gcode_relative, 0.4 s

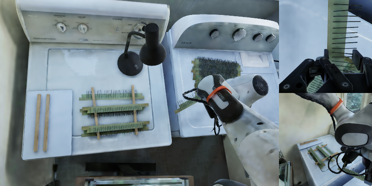R 506 -257 98, 14 1 -99, 86 49 13, 47. Camera 278 222 875, 26 -20 -95, 2 -98 21

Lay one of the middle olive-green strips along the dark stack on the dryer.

G91 G1 X14.9 Y-106.0 Z-12.4 A2.8 B-2.4 C-15.5 S7.8
